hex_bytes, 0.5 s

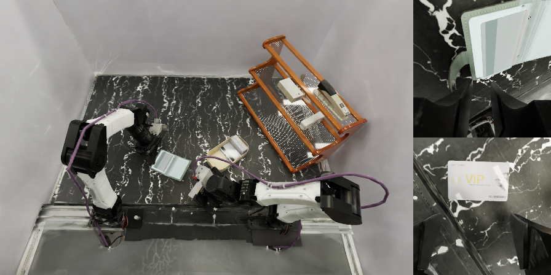R 15 897 271, -57 74 36, 53 -1 85, 90. L -229 897 418, 35 92 -19, 83 -39 -40, 22. Camera 931, 1 86 51, 100 -1 0

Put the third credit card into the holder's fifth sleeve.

7F17FF80A7F47FF8080028047EE80F8007F1806C34
